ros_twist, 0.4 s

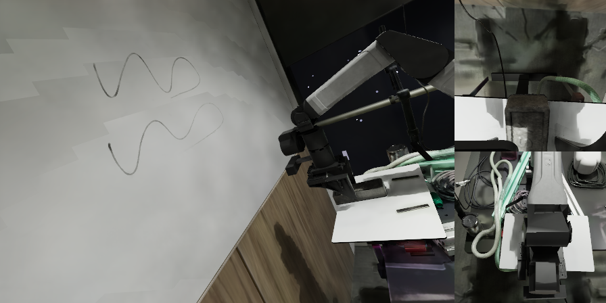R 370 -3 72, 1 1 -100, 4 -100 -1, 72. Camera 237 611 413, 60 -78 -16, -75 -49 -44

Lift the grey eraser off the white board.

twist: {linear: {x: 0.000, y: 0.000, z: -0.001}, angular: {x: 0.01, y: 0.00, z: 0.00}}
gripper: {position: 0.032}
